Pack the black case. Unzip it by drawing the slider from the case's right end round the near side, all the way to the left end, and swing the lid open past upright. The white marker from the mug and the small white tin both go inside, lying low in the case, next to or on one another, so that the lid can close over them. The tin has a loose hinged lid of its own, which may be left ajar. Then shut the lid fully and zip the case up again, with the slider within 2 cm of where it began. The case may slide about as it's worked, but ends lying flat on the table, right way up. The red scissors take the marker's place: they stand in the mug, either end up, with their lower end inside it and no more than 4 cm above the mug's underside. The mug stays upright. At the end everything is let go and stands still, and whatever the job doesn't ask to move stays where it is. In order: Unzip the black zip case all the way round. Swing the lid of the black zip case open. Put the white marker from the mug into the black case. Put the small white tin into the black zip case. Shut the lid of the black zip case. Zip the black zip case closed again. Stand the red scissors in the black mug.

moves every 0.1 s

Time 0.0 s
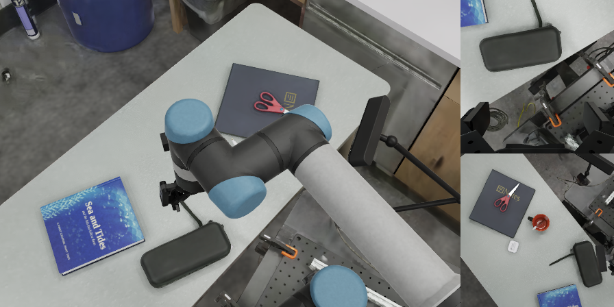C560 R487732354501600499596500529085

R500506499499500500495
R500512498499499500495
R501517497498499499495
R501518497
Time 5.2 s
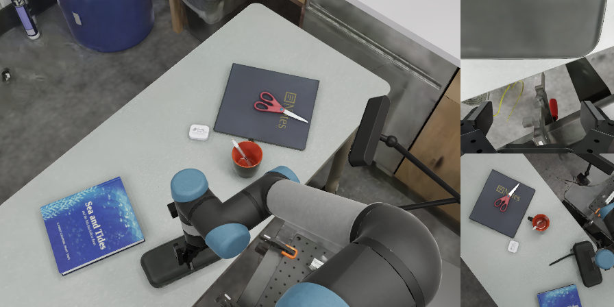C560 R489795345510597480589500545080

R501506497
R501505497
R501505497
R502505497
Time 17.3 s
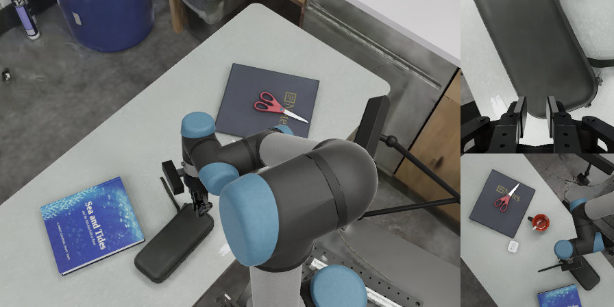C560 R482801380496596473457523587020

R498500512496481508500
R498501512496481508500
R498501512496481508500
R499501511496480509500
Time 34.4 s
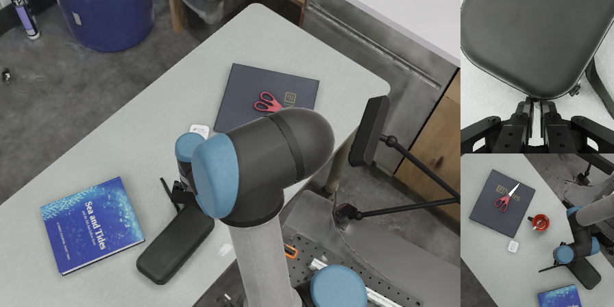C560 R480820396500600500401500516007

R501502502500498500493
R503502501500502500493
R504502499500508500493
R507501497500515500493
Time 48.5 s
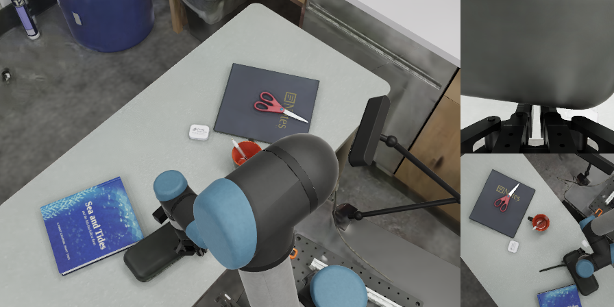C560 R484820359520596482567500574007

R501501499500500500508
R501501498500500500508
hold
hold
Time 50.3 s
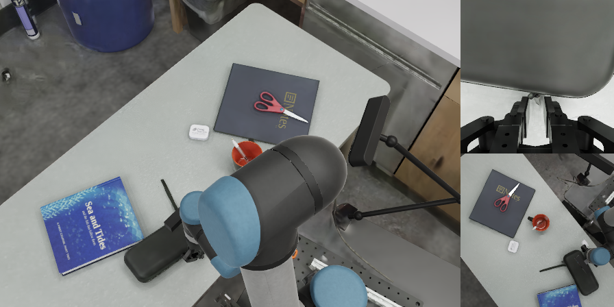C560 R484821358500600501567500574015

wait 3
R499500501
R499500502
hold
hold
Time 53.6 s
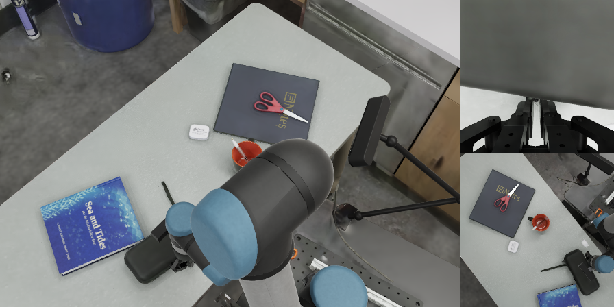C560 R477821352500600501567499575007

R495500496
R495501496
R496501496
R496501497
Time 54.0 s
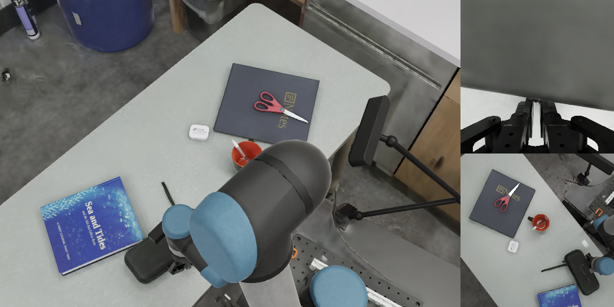C560 R475822351500600501567500575007

R496500497
R496500497
R496500497
R497500498
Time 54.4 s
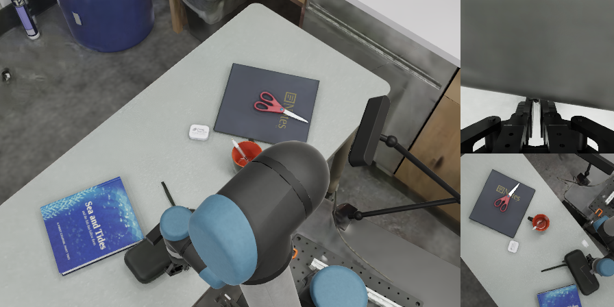C560 R474821350500600501567500575007

R498500498
R498500498
R498500498
R497500498
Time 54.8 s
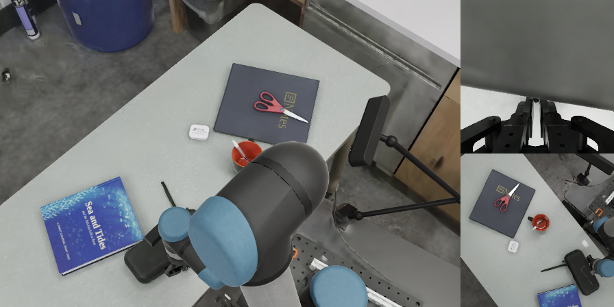C560 R473821349500600501567500574007

R498500498
R498501498
R498501498
R497500498
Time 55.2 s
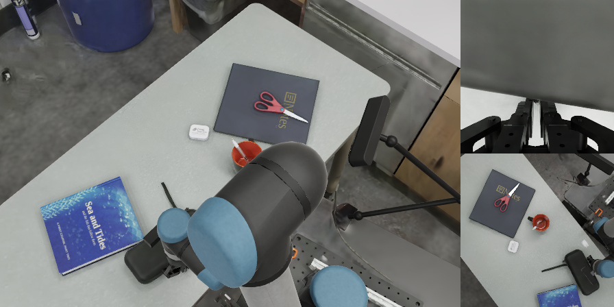C560 R473822349500600501567500575007

R497500498
R497500498
R498500499
hold
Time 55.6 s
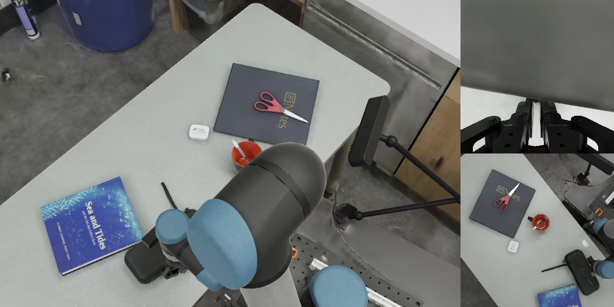C560 R472822348500600501567500575007

hold
hold
hold
R497500498
R494499495
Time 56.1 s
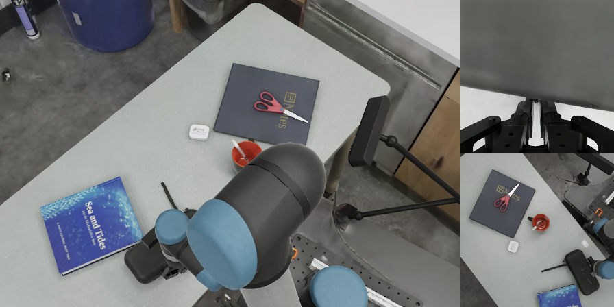C560 R471822348500600501567499575007

R491500493
R490500492
R489500492
R500500500
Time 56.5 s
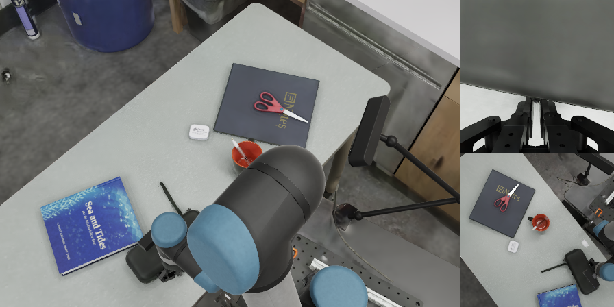C560 R470821346500600501567500575007

R500500500
R502501505
R504501505
R507500508
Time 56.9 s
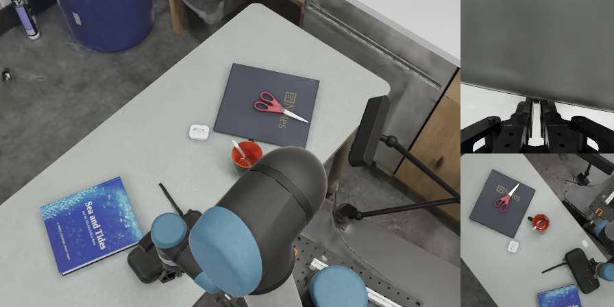C560 R470821346500600501566500575007

R507502509
R503500503
R504501505
hold
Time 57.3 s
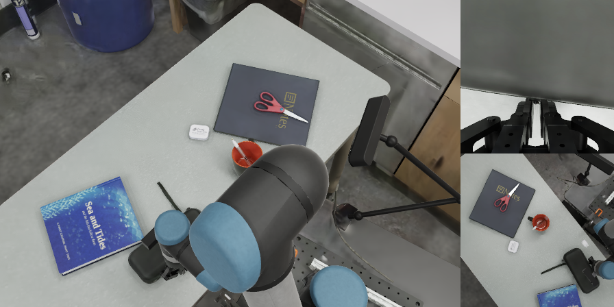C560 R472821347500600501567500575007

R500501502
hold
hold
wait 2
R499500498
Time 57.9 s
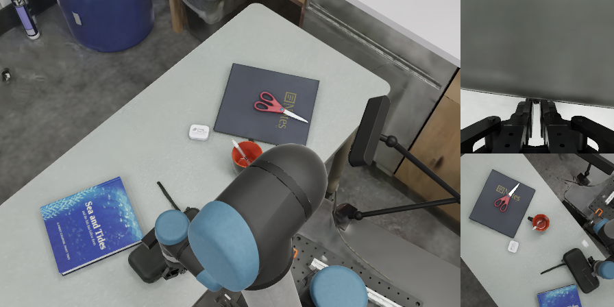C560 R472821348500600501567499575007

R497500496
R494500494
R492500493
R490500491
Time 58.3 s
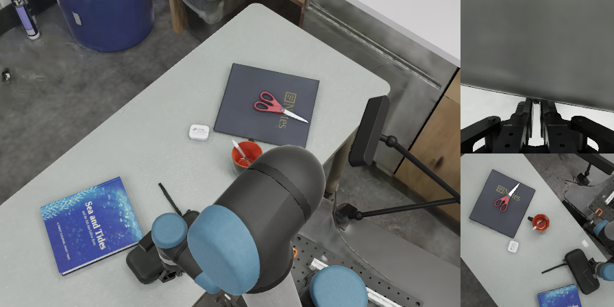C560 R470821346500600501567499575007

R490501491
R493501494
R494500494
R494500494
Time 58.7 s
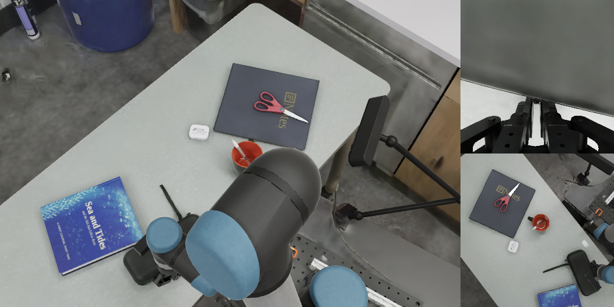C560 R467821343500600501567499575007

R493500493
R493500494
R493500494
R494500494
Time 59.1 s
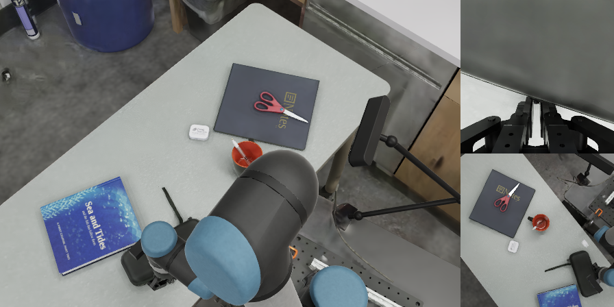C560 R465821341500600501567499575007

R495501495
R497500496
R496500497
R496500497
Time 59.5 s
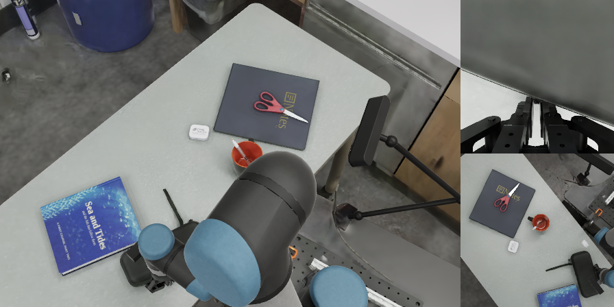C560 R463821340500600501567499575007

R496500496
R497500496
R497500497
R497500497
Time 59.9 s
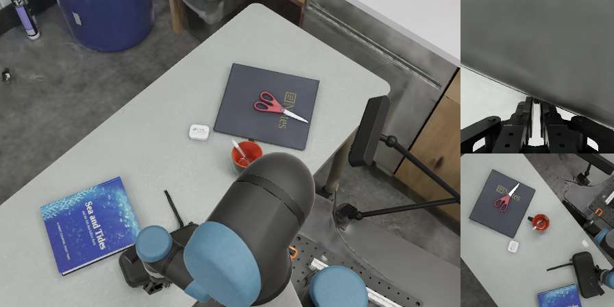C560 R462821339500600501567499575007

R497500498
R498500498
hold
R500499499497500498493
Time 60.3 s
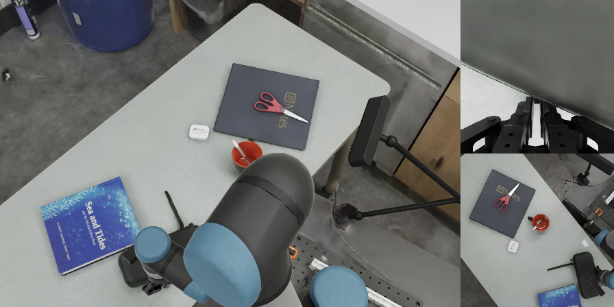C560 R462821338500600501567499575007

R500498500495500495493
R500497500491500491493
R500497500489500488493
R499496499487500486493
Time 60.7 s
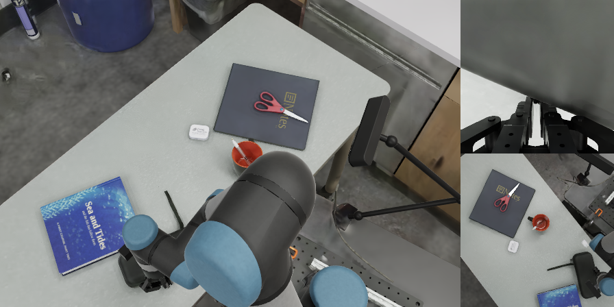C560 R462820338512599489567500575007

R499496499486500486493
R499498500491500491493
R500499501496500496493
hold
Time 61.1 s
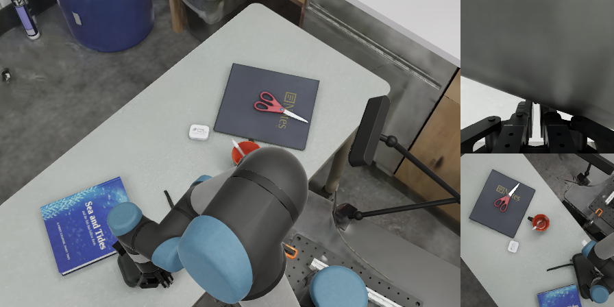C560 R462820338523595480567500575007

hold
R500501499500500500514
R500501499500500500509
R500500500500500500509
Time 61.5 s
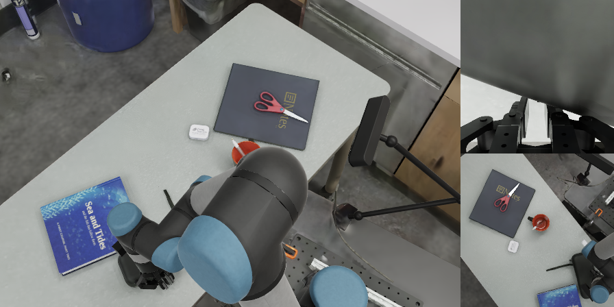C560 R462820338523595480567500575016

R500500500
hold
hold
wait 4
R500500500504499504500
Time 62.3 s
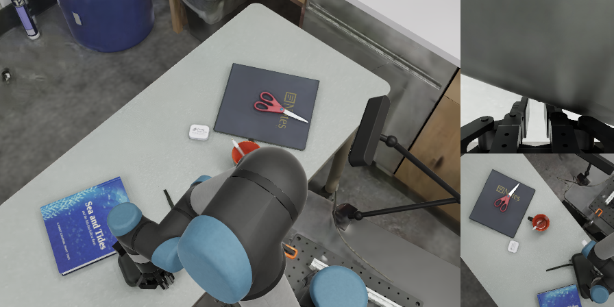C560 R462820338522595480566500575015

R500501500507498509500
R501501500510497512500
R501500500510497512500
R500500500511497512500
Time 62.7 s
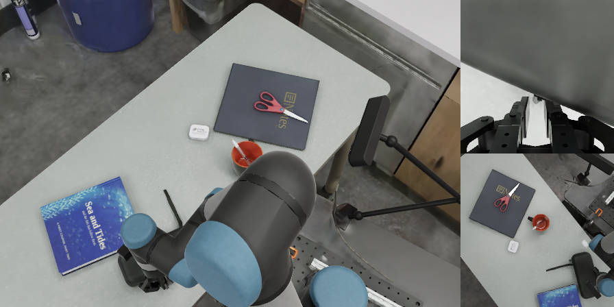C560 R462820338509599492564500577015

R500501500511497513500
R500501500507498508500
R501500500503499503500
hold
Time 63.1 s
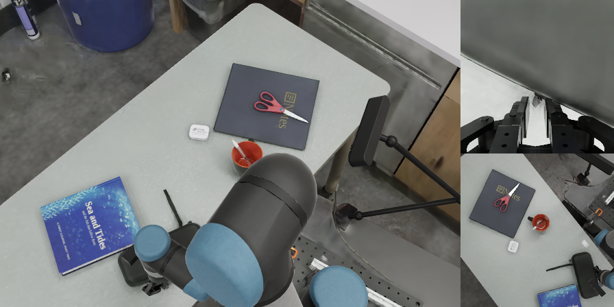C560 R462821338500600500563500578015

hold
hold
R500500499500507500500
R500500499500514501500
R499500499500519501500
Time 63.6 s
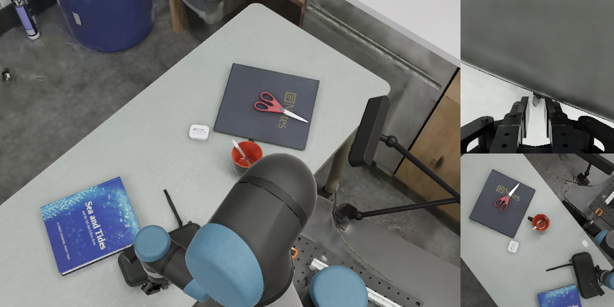C560 R462821338500600500570500571015

R499500499500519500500
R499500499500519500500
R499500499500519500500
R500500499500512500500
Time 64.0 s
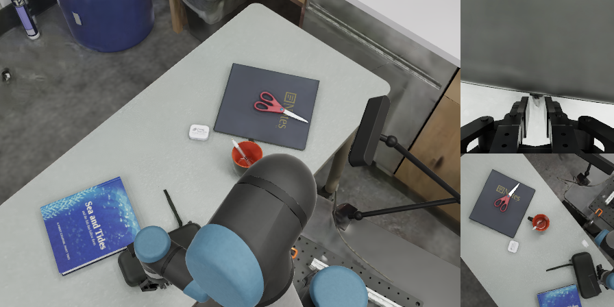C560 R462820338500600501585500553015

R500500499499505500500
R500500499499500500485
R500500500500500500485
R500500500500500500486
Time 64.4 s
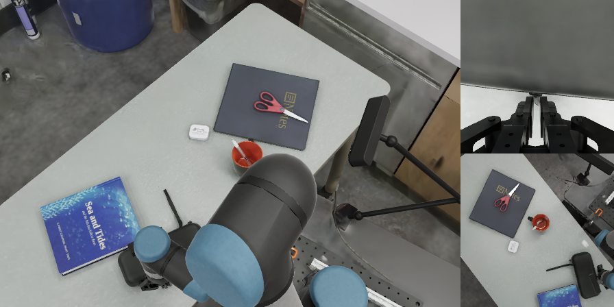C560 R462820338500600500586500551007

R500500500500500500494
R500500500500500500494
R500500500500500500494
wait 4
R500501500
R500502499
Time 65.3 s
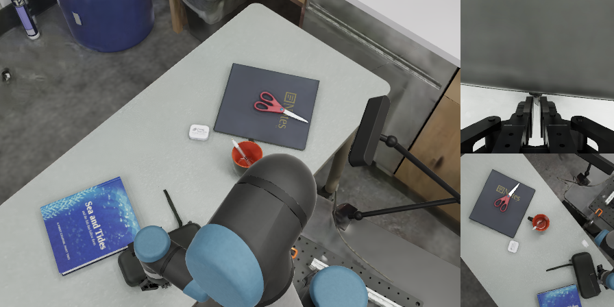C560 R461821338500600500586500551007

R499502498
R498502497
R494502496
R491502495
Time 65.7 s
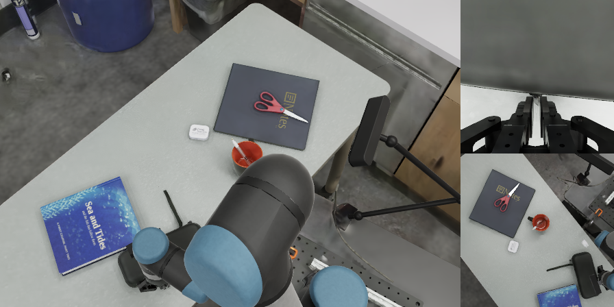C560 R460821337499600500586500551007

R493502496
R494502496
R494502496
R492502496
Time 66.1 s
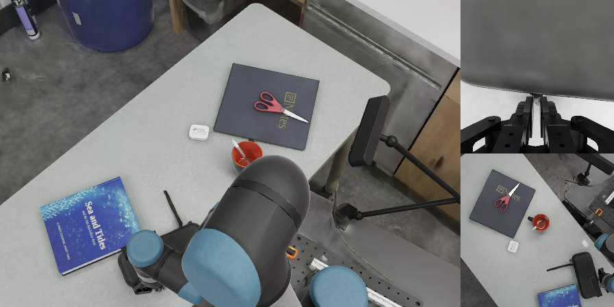C560 R458821335499600500586500551007

R493502496
R494502497
R494502497
R495501497
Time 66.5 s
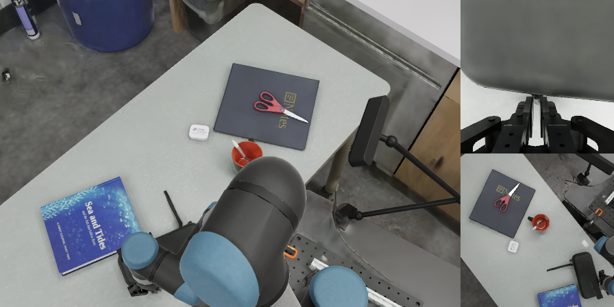C560 R455821334499600500586500551007

R495501497
R495501498
R495502498
R496502498
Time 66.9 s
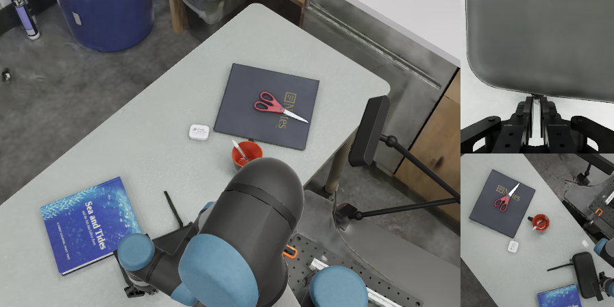C560 R453821333499600500586500551007

R497502498
R497501498
R498501499
R498501499
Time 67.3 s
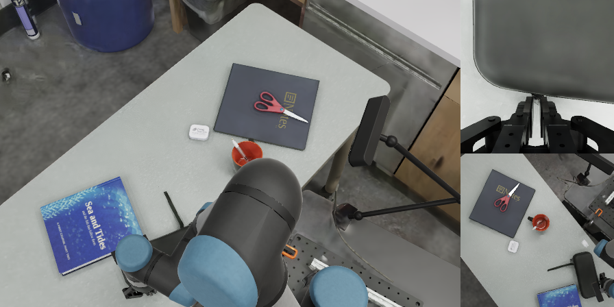C560 R452821333499600500586500551007

R498502499
R497502498
R498502498
R498501499
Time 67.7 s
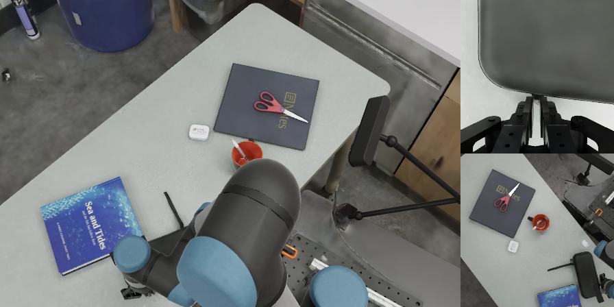C560 R451821332499600500586500551007

R498501499
R497501499
R498502498
R498502498
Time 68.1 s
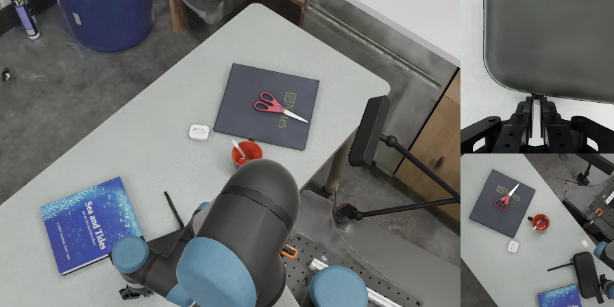C560 R450821332500600500586500551007

R498502498
R498501499
hold
R500501500500500499514
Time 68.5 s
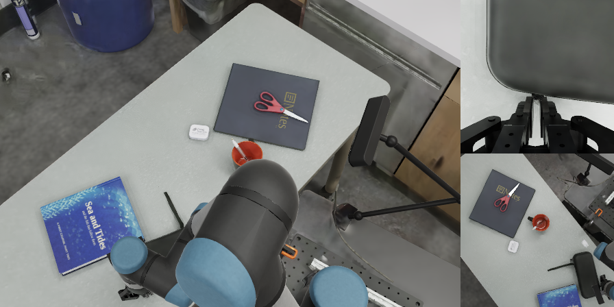C560 R450821332500600500586500551007

R500501500500500500509
R500501500500500500509
hold
hold
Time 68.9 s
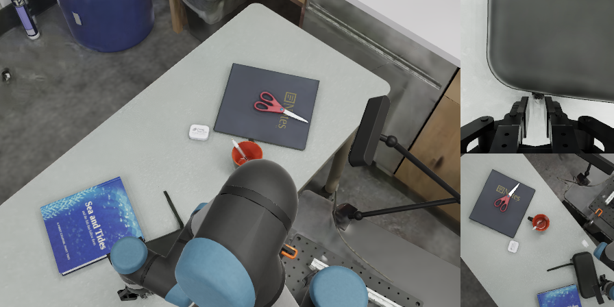C560 R450821332500600500586500551015

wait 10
R500500501
R499500502
R499500502
hold
R500500501500500500485
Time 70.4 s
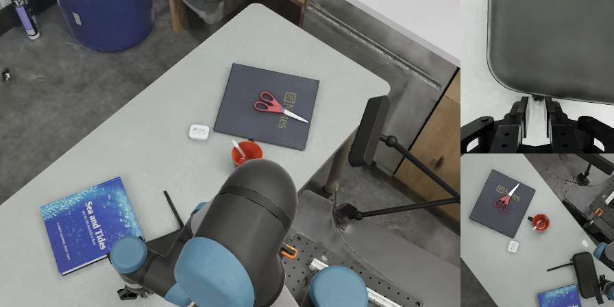C560 R450821332500600500586500551015

R500500501500500500485
R500500501500500500486
R500500500500501500494
R500500500500501500494
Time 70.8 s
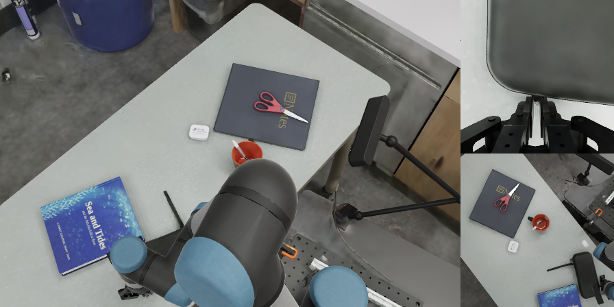C560 R450821332500600500586500551007

R500500500500500500494
hold
hold
hold
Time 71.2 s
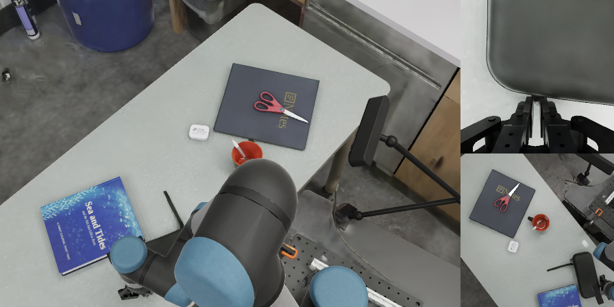C560 R450821332500600500586500551007

hold
R499501500
R497502499
R494502498500495500494
R492501497500490500494
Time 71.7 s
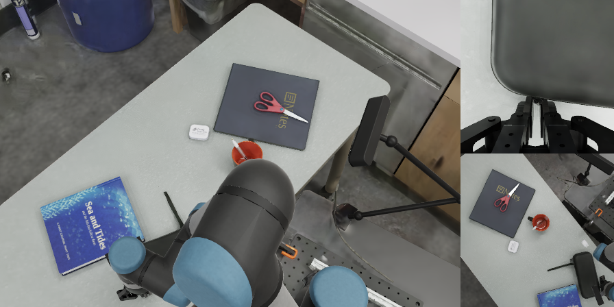C560 R448822332500600500584500554007

R491500496500496500494
R491501496500505499494
R492501497500510499494
R493501498500510500494
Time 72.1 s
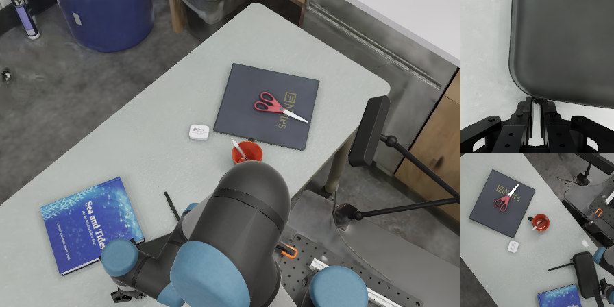C560 R445822331500600500586500550007

R494500499500510500494
R494501498500511500494
R495501499500508499494
R495501499500508500494
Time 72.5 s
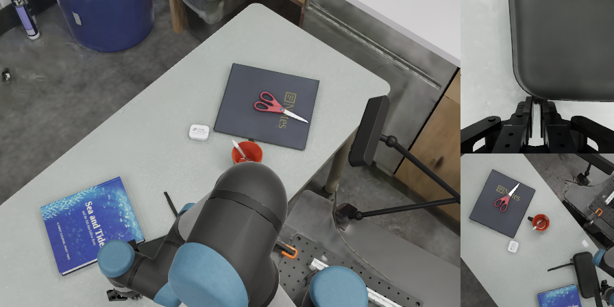C560 R443822330500600500592500539007

R496501500500508500494
R496501499500510500494
R497501499500509499494
R498501499500506499494
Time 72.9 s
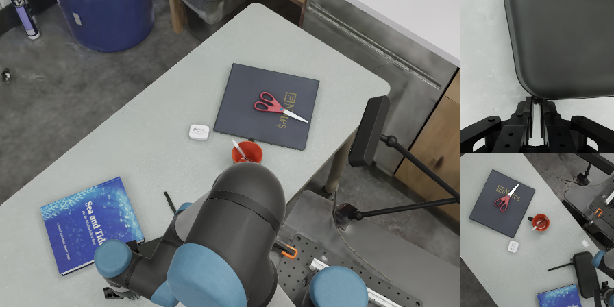C560 R441822330500600500596500529007

R498501499500505499494
R498501500500506500494
R498501500500507500494
R498501500500506500494
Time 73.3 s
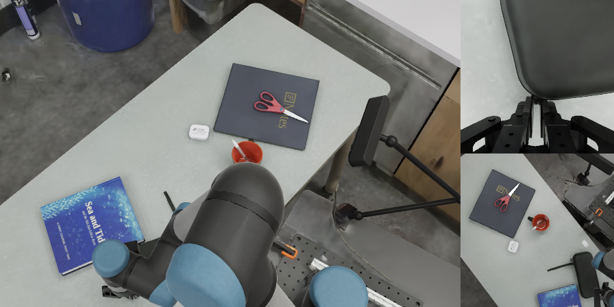C560 R440822330499600500598501522007

R498501499500506499494
R498501499500506499494
R499501500500506499494
R499501500500506500494
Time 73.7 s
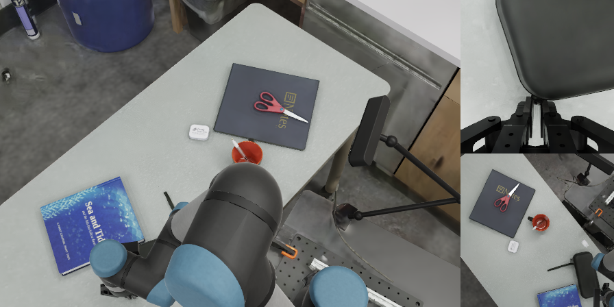C560 R439822330500600500599500514007

R498501500500506500494
R498501500500506500494
R498501500500506499494
R499501500500506499494
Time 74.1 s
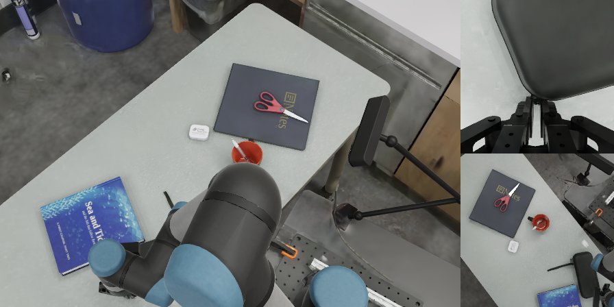C560 R438822331500600500600500506007

R500501500500504500494
R501501499
hold
hold
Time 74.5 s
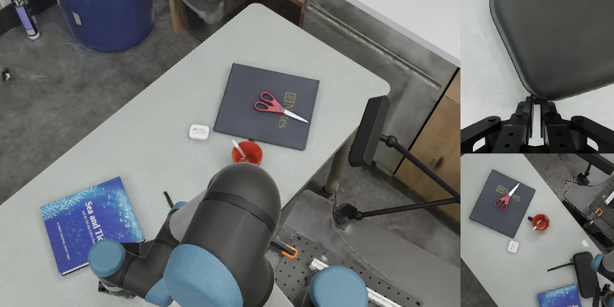C560 R438822331499600500600501504007

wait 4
R498501500500508499494
R496501501499515499494
R493501503500521499494
R493501504500521500494
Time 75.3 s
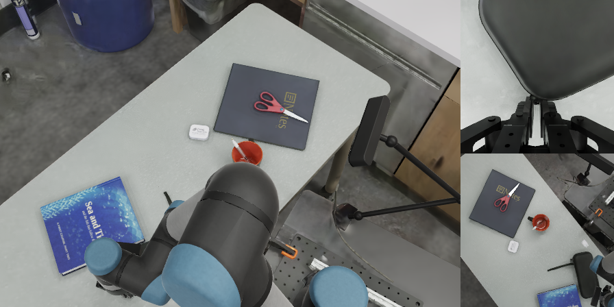C560 R436822331500600500599500486007

R493501505500522500494
R494501505500520500494
R496501503500514500494
R497501503500512500494
